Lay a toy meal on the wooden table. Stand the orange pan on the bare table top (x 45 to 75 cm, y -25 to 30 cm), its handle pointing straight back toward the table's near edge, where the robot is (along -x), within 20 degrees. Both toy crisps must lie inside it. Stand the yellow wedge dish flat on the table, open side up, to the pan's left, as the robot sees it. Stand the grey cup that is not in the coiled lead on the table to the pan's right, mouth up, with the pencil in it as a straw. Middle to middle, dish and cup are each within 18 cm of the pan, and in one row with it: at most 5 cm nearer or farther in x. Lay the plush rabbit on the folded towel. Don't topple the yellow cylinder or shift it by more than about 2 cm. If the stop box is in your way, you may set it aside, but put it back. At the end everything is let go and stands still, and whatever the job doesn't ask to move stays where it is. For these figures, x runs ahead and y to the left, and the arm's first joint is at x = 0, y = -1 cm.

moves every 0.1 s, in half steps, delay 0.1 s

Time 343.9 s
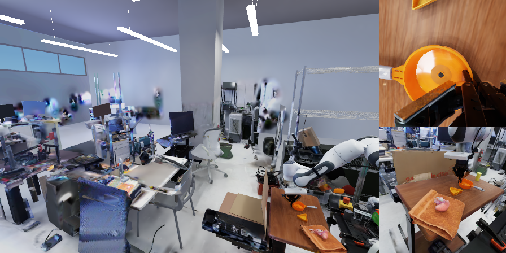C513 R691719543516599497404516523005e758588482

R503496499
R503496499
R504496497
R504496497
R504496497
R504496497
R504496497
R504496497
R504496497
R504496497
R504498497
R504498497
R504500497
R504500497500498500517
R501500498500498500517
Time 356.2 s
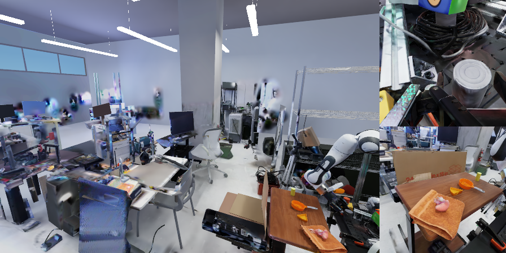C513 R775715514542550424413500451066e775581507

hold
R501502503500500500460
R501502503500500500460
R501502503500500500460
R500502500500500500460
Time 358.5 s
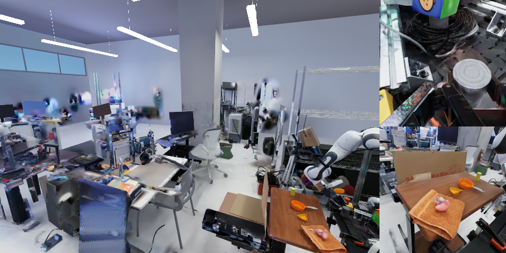C513 R769709516536556426411498455043e779575504

R409466492539528512490
R407474492540528510490
R409478491540528510490
R409480492540530510490
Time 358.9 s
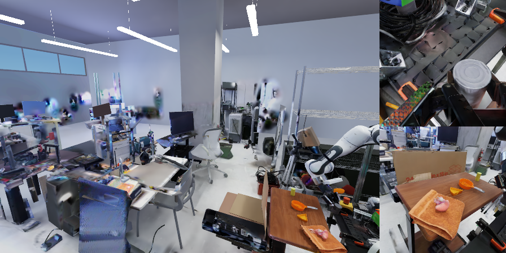C513 R754706518522573435406499467043e785567498

R409480492540530508490
R409480491539530507490
R409480491539530507490
R409482491539528505490
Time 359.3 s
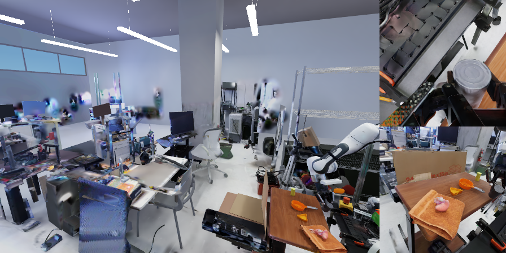C513 R739706519510586450402500481043e788562491

R409482492540528503490
R409484492539528503490
R410484493539528501490
R413486497540528499490
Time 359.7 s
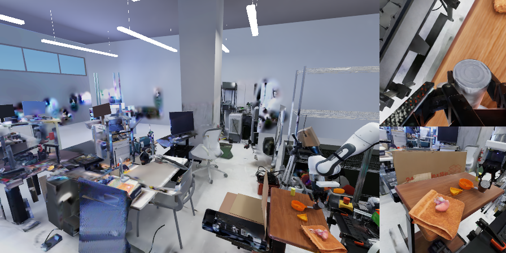C513 R724705520501595469400499495043e789560485

R414486499539528496490
R414488499540528495490
R412490505541526493490
R406494511542526491490
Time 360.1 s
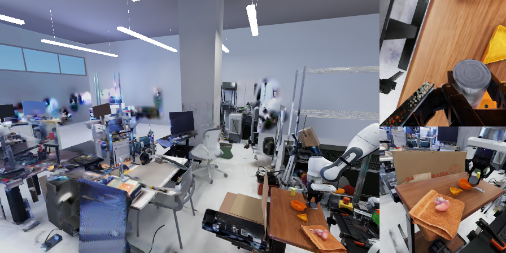C513 R710703519498599490400499510043e786560480

R401500518543528489490
R398504520544528487490
R395506526544528485490
R395508526543528483490
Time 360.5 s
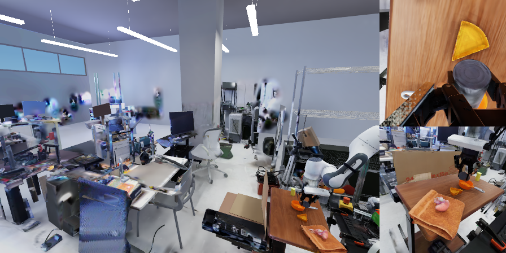C513 R697701519500600509403498523043e780563473

R397508527545528479490
R396510529546528477490
R395512530547528476490
R400526528545526475490
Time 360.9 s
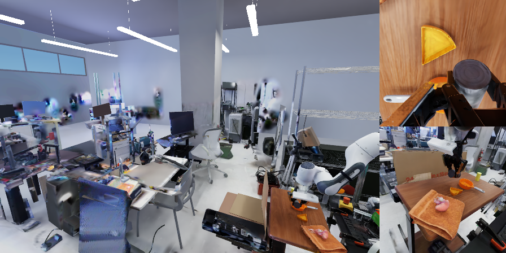C513 R683702520509596526407499537043e768573465

R408536527541522477490
R430532527534514480490
R454536523526508486490
R474534519519504489490
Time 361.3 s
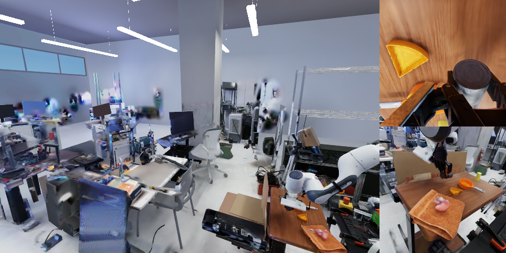C513 R672708522519590538411500546043e757588460

R485528513513502491490
R491522509511502492490
R492514507508502493490
R493510506507502494490
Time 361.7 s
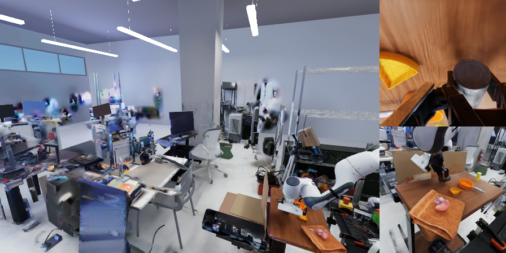C513 R670714523521588542412499547043e753595459

R493508506505502494490
R494510504504502495490
R495512502504500495490
R494514499504500495490
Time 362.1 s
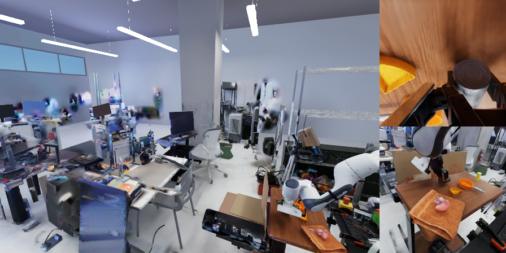C513 R670717524522588543412499547043e752598459

R492508498
R490504498
R488500497
R490496498
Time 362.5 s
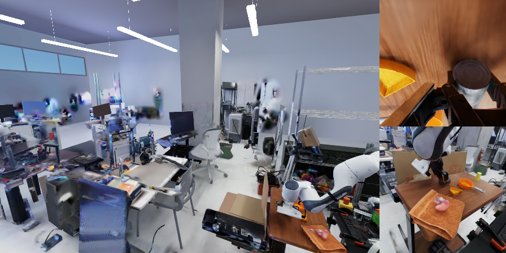C513 R670719525523587543412500547043e751599459

R493496497
R499496497
hold
R503498499
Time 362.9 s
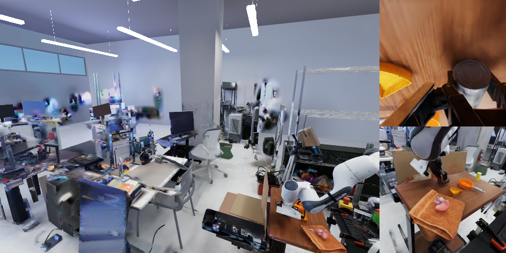C513 R668719524523587544412500547043e751600458

R504498502
hold
hold
hold
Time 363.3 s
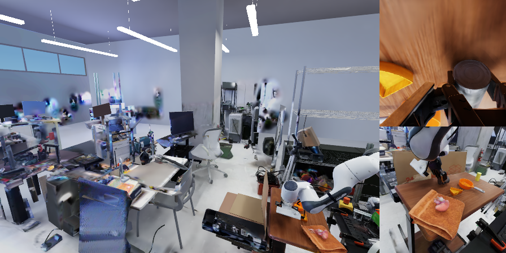C513 R669719524524587544412500547043e751601458

hold
R502498501500500500521
R501498498500500500521
R501500498500500500521
R501500498500500500514
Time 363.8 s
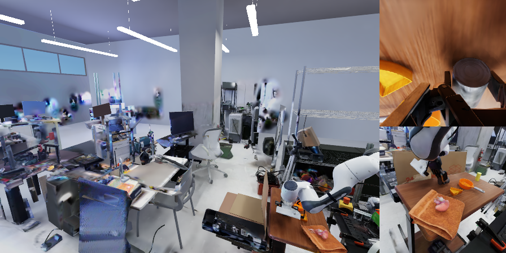C513 R669718524524587544412500547055e751601458

hold
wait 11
R503482499494500504500
R503464499488500507500
R503462499474500514500
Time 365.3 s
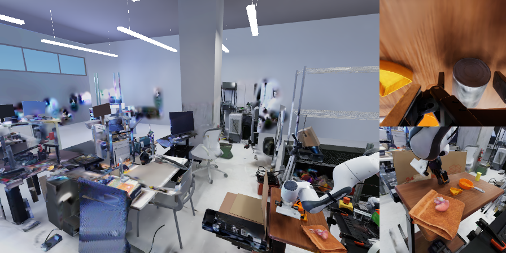C513 R669718525524587544412500548064e751600459

R504462497459498521500
R503472499451496525500
R505478498446496530500
R504484495445496532500
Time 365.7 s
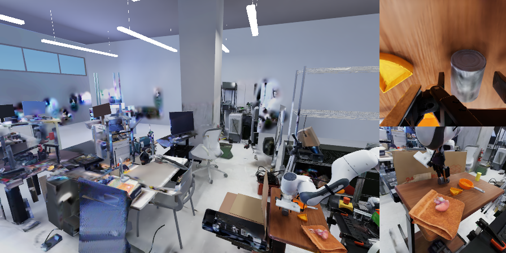C513 R669715526518594530413501550064e753594464

R502486490447494533500
R501486489449494533500
R499484488450494532500
R498482490452496533500
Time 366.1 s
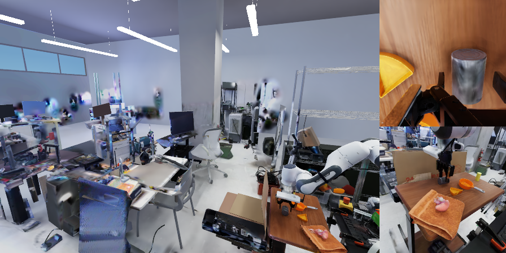C513 R670716526505600504413502550064e757588477

R496482494453496533500
R497482496453496533500
R496482498455496534500
R498480499453496533500
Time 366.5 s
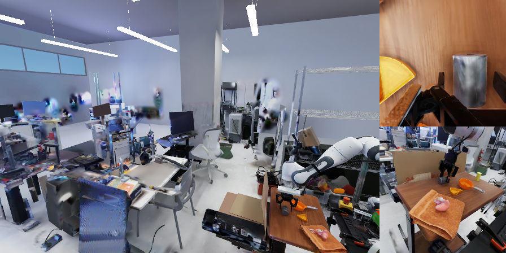C513 R670716526491597479413503549064e761586489

R499480497454496532500
R498482499452498531500
R495486502454498532500
R491496505454498532500
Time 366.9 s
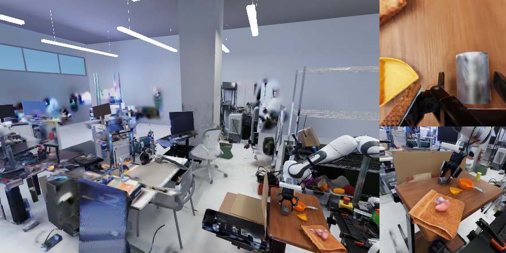C513 R671715525478587456413502549064e765587500

R487502509455498530500
R483508512467498524500
R481512513477500520500
R478512509486500516500
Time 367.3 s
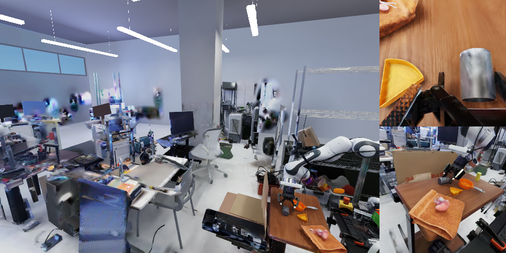C513 R673716525469573439412503548064e768592510

R477510507490500513500
R479502508493498510500
R481496511496500509500
R485492513497500507500
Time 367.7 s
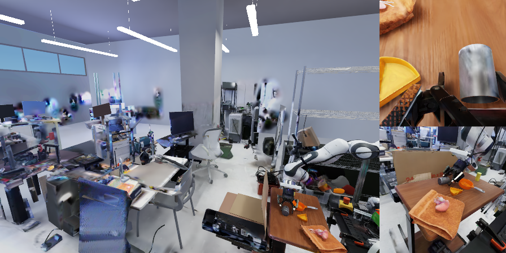C513 R672719525467569436412502548064e768596513

R487490514497500507500
R488490512497500505500
R490490513499500506500
R492494512
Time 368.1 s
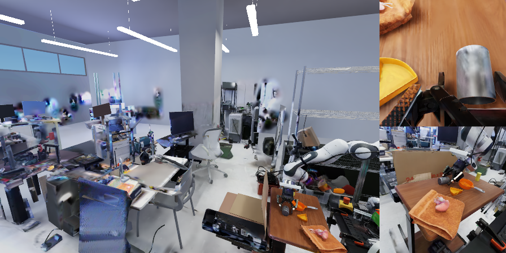C513 R671719525466568435412501548064e768597514

R497496507
R498500504
hold
hold
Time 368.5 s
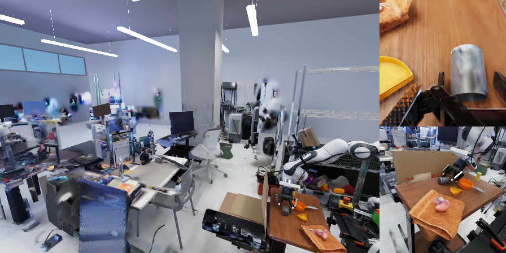C513 R670718527464567435412500548064e769598515

hold
hold
hold
hold
R502500501501500498460
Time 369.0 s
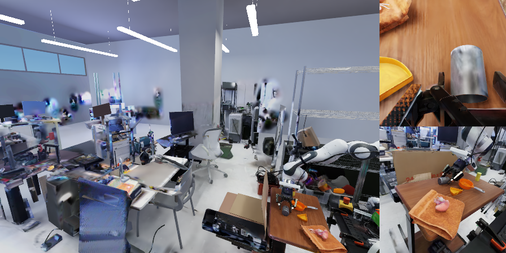C513 R670718526464567435412500548064e769598515

R502500501501500498460
R502500501501500498460
R502500501501500498460
R503500499501500498460
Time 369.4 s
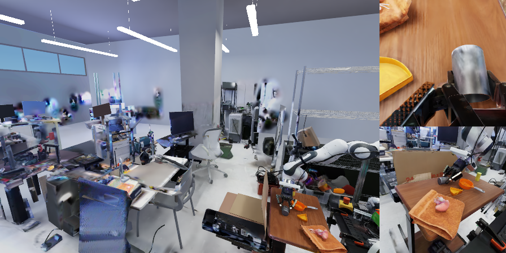C513 R670718526464567435412500548043e769598515

R503502499501500498460
R503500499501500498460
hold
hold
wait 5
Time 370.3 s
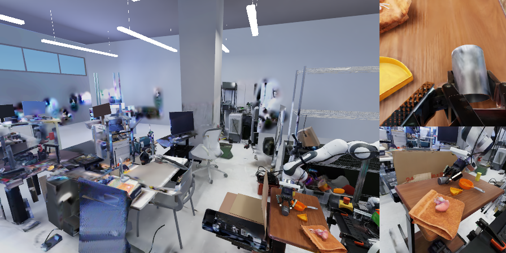C513 R670718526464567435412500548043e768598515

hold
R502472501
R504442502
R519418511512500493490
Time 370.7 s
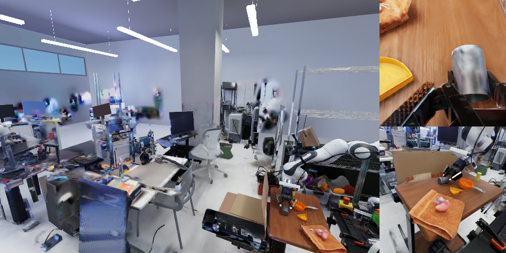C513 R670717526465567435412500548043e769597514

R535402521523500489490
R554410525535502481490
R564426528541502477490
R572450530547504476490
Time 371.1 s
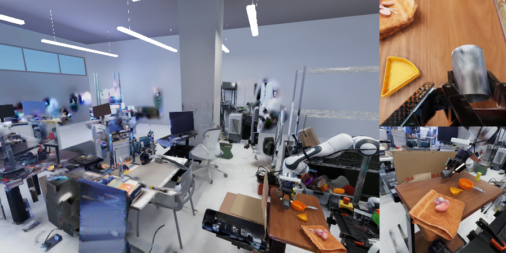C513 R673706531470577443412501547043e771588509

R575468529549504476490
R574484530549504476490
R574490530549504476490
R573494532548504478490
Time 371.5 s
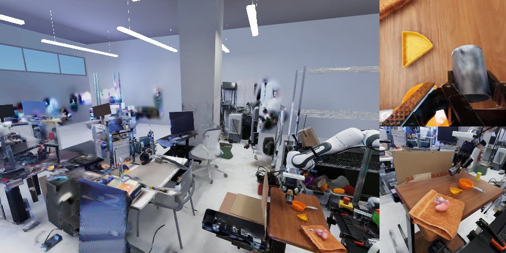C513 R682701537482592464412502548043e774577499

R571496533548502478490
R571496533546502477490
R569496532546502477490
R567496531545502479490
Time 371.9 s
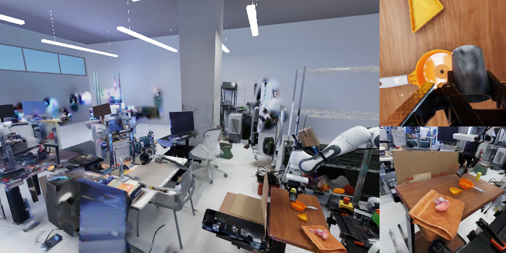C513 R692701544496599489413502549043e775571491

R564496532545500479490
R565498531545500479490
R563498532545500479490
R561500531543500478490
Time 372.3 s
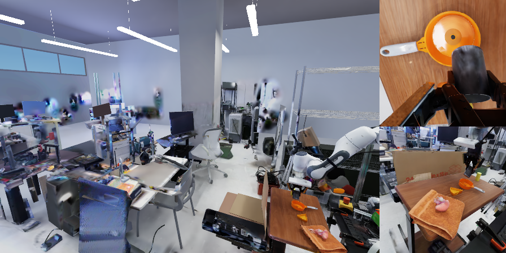C513 R702701551511598514414502551043e775569483

R561502531543498478490
R558508532543498478490
R556516535544498477490
R555528539544498477490
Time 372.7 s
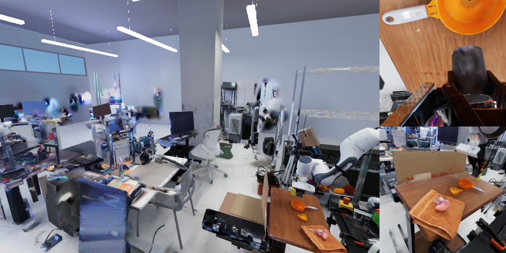C513 R712699556523590537415501552043e773569476

R550536539542498476490
R535534530531496481490
R519544520519496487490
R507548512510496493490
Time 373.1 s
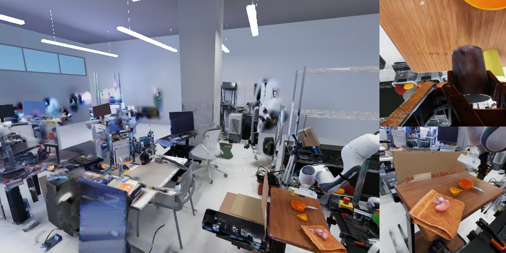C513 R720702561533577554415500553043e768573468

R501548512504496495490
R497544512504494497490
R493540510
R489532508
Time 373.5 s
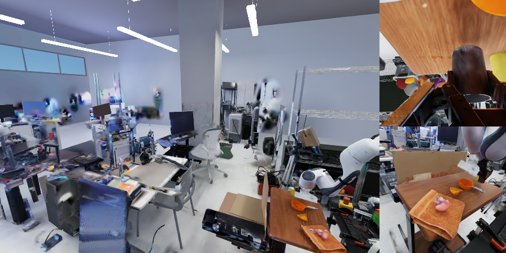C513 R723707562535574557415500553043e764577466

R489530506
R487530505
R488532503
R488536503
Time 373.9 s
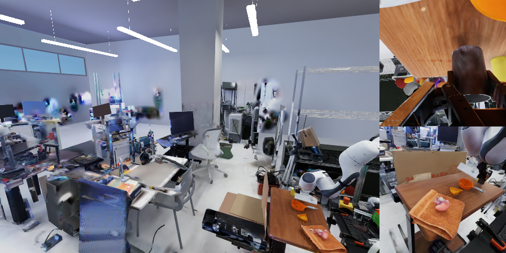C513 R723709562535574558415500553043e762579466

R486534502
R487528500
R487524500
R487522499
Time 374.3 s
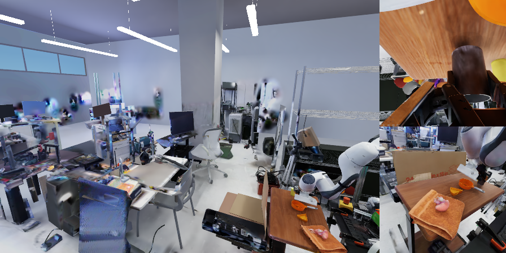C513 R723711563535573558415499552043e761581466

R487522499
R487522499
R490520498
R493516501
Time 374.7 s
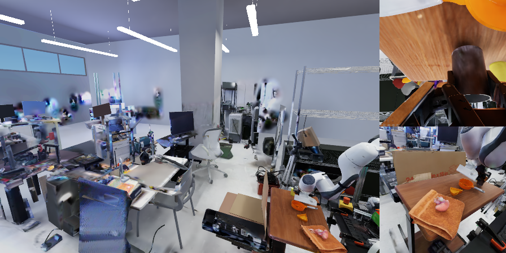C513 R722712562534573559414499551043e761582466

R496510503
R499504502
hold
hold
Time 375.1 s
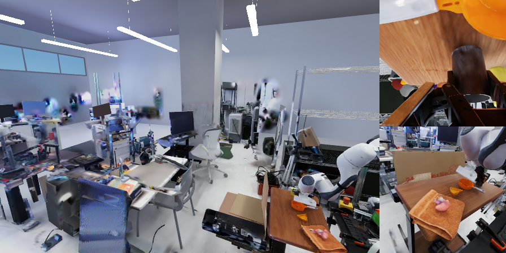C513 R721714563534574558414500551043e760583467

R500498496
R500498496
R502498496
R502498496
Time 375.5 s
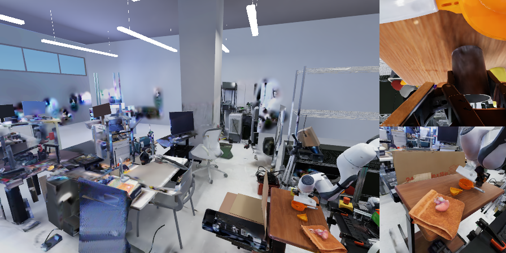C513 R721714563534574558414500551043e760583467

R502498496
R502498496
R502498496
R501498498
R501498498
R501498498
R501498498
R501498498
R501498498
R501498498
R501498498500502500519
R501498498500502500519
R503498499500500500519
R503496499500500500512
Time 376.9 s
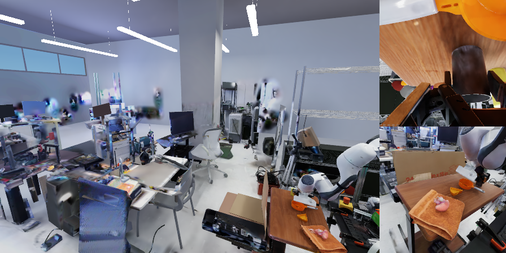C513 R721714563534574558414500551054e760583467

R503496499
R503496499
R503498499
R504498500
R504500500
R504500500
R504498500
hold
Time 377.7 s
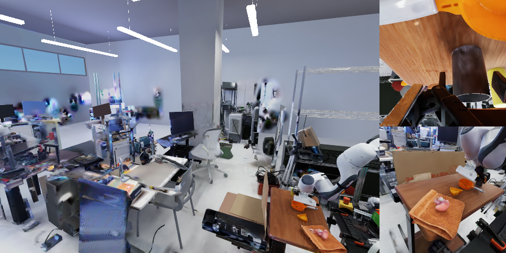C513 R721714563534575557414500551062e760582467

hold
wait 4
R493480490
R487462481
R482444467
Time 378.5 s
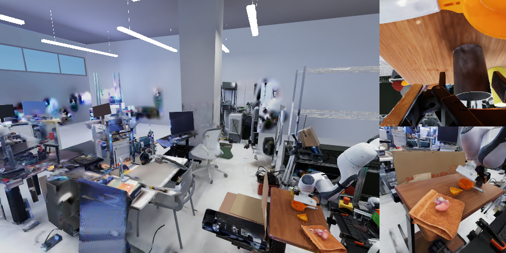C513 R721713562534574557414500551062e761581466

R483432461497498501500
R505436465482492509500
R530444474471486515500
R555456486459482521500
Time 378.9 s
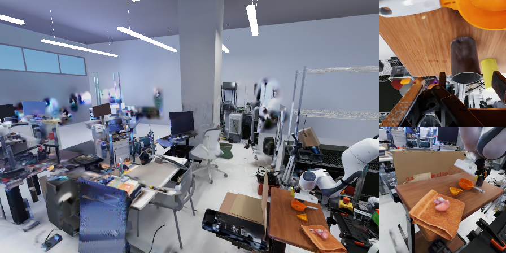C513 R718704557532576556413501549062e766575465

R565466493452480526500
R569476495449478529500
R565478493449478529500
R561482489449480529500
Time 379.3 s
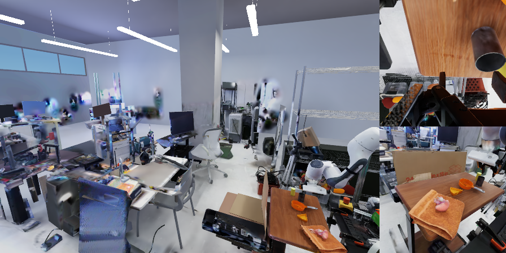C513 R729699558522589541409504540062e780563474

R553482490449480529500
R554482492451478525500
R558480499453478524500
R569480499457476522500
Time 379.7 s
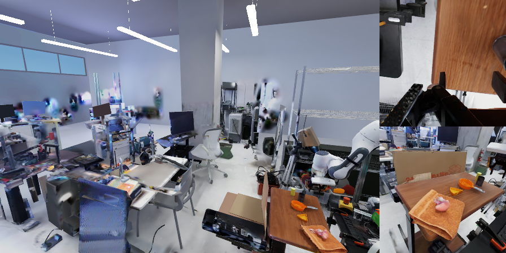C513 R740698556509598516404504529062e795556483

R579480497457474517500
R583478493461472513500
R584478491464472510500
R556482493476482509500
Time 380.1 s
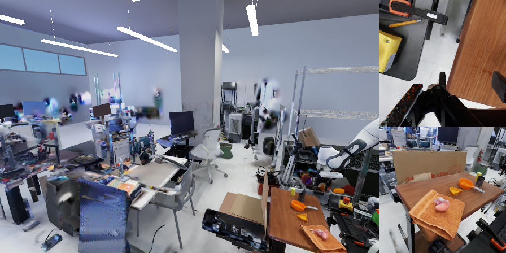C513 R753695555502600494401502514062e805554487

R556484489481482507500
R563484488483480503500
R553488492488486503500
R564484495490484502500
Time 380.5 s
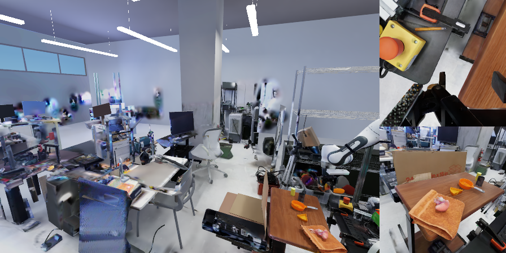C513 R763693552501599483400501501062e811552487

R576482494493480501500
R563484497496484500500
R570482493499484502500
R574480488502482501500
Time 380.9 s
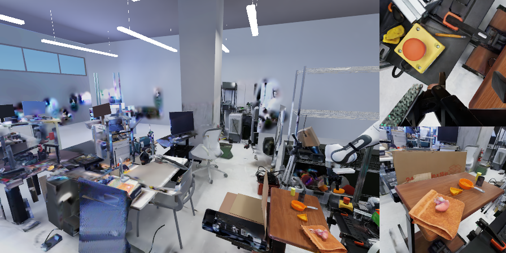C513 R772692550503598478401501489062e816551485

R562482491502486501500
R561482489504486502500
R557482491505486503500
R556482493505488503500
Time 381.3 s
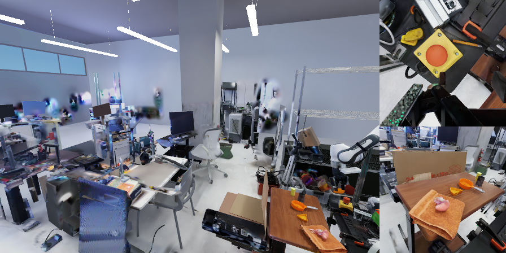C513 R781690547506598479402501478062e824550482

R548484496505492503500
R540484499505494503500
R534486503505496503500
R531488506505496503500
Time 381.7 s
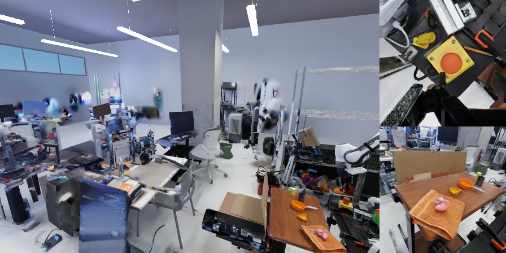C513 R787689544506598480404500471062e831549479

R530488507
R529488509505500503500
R528490511505500503500
R526490510504500500500
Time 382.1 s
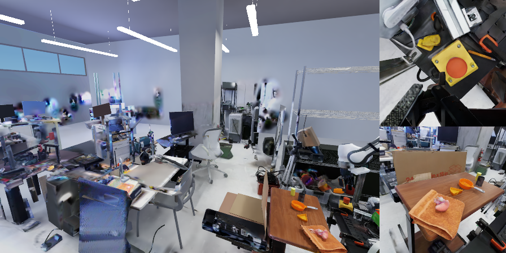C513 R790688543506598482406500467062e836550476

R521490512
R516492514
R512492517
R511494519
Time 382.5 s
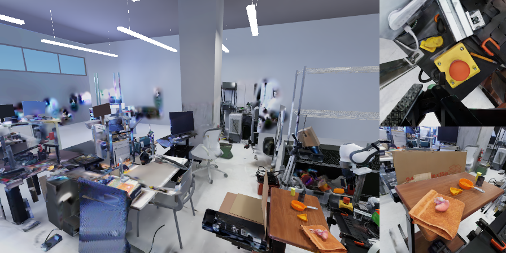C513 R792688542506598482406500465062e838550475

R513494519
R513494519
R509494518
R504494515
